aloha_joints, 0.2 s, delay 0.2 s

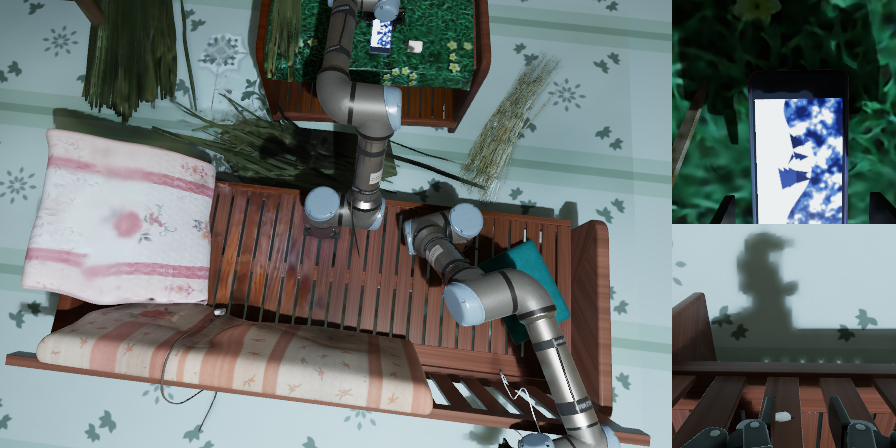R joints 112 -128 -48 -111 97 21, -663 -397 243, 31 0 -95, 0 100 0, 41. L joints -90 -117 -70 -82 91 0, 685 104 227, 1 1 -100, -1 -100 -1, 88. Camera -464 137 1750, 25 3 -97, 12 -99 0
[-1.579, -2.045, -1.229, -1.430, 1.581, -0.007, 1.00, 1.957, -2.240, -0.838, -1.932, 1.690, 0.362, 0.46]

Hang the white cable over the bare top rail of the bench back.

[-1.579, -2.045, -1.229, -1.430, 1.581, -0.007, 1.00, 1.959, -2.122, -0.680, -1.961, 1.589, 0.373, 0.46]
